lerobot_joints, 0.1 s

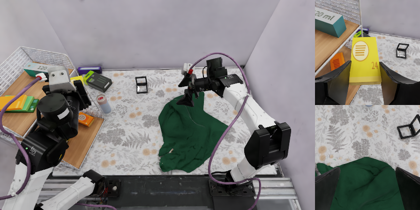R joints 15 96 86 -37 -58 -43, 360 -76 260, 15 91 -40, 99 -15 3, 92. L joints -28 49 81 -40 -41 -4, 246 298 442, 96 24 -11, 24 -97 -3, 48. Camera -121 7 903, 55 2 -84, 0 -100 -3
{"right_j1.pos": 14.7, "right_j2.pos": 95.6, "right_j3.pos": 86.3, "right_j4.pos": -37.1, "right_j5.pos": -57.5, "right_j6.pos": -42.6, "right_grip.pos": 100, "left_j1.pos": -28.1, "left_j2.pos": 49.5, "left_j3.pos": 80.7, "left_j4.pos": -40.0, "left_j5.pos": -41.4, "left_j6.pos": -4.3, "left_grip.pos": 52}

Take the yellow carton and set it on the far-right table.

{"right_j1.pos": 20.2, "right_j2.pos": 99.0, "right_j3.pos": 93.1, "right_j4.pos": -47.1, "right_j5.pos": -61.9, "right_j6.pos": -48.4, "right_grip.pos": 100, "left_j1.pos": -25.0, "left_j2.pos": 46.2, "left_j3.pos": 75.6, "left_j4.pos": -34.4, "left_j5.pos": -27.4, "left_j6.pos": -2.5, "left_grip.pos": 5}
